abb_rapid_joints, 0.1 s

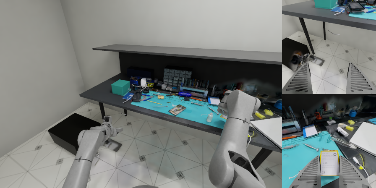R joints -45 6 28 -105 6 -73 -33, 486 -546 102, 52 -54 -66, -72 -69 0, 59. L joints 69 1 -1 -102 0 56 0, 502 240 -55, 74 1 -67, 1 -100 0, 119. Base. Camera -112 22 601, 87 1 -49, 1 -100 -1
T_ROB_R: MoveAbsJ [-44.7,5.8,28.0,-105.1,5.8,-72.8,-32.8], vmax, fine, tool0;
T_ROB_R: g_MoveTo 59.2;
T_ROB_L: MoveAbsJ [68.5,0.7,-0.7,-102.1,-0.1,55.6,-0.4], vmax, fine, tool0;
T_ROB_L: g_MoveTo 119.0;
Set_base [0.0,0.0,0.0];

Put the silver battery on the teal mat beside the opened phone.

T_ROB_R: MoveAbsJ [-45.5,9.1,24.4,-109.8,4.5,-73.0,-35.5], vmax, fine, tool0;
T_ROB_R: g_MoveTo 54.1;
T_ROB_L: g_MoveTo 118.8;
Set_base [-0.2,-0.1,0.0];
